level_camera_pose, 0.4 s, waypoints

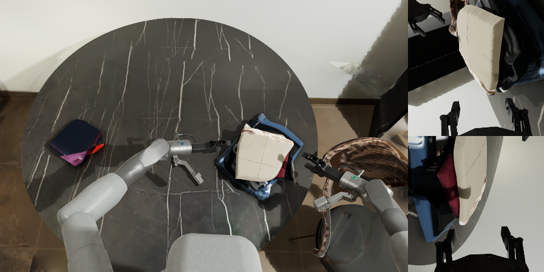R 388 1078 474, -67 36 65, -38 -92 13, 72. L 88 1085 533, 90 36 25, -40 91 13, 72. Camera 1240, 2 88 47, 100 -2 0
R597769369433536565462408513072 L522771383590536525460591513072

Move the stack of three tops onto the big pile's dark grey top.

done
